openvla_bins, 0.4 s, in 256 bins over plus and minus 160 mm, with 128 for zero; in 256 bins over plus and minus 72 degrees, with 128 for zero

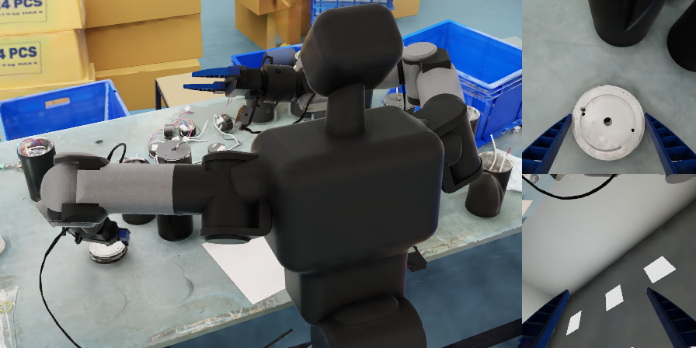R -153 -215 1472, -96 2 -29, 29 -11 -95, 102. L -392 174 1654, 10 43 90, 98 10 -16, 93. Camera 1163, 0 -80 -60

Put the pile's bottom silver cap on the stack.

128 128 128 128 128 128 255 128 128 129 128 128 128 255
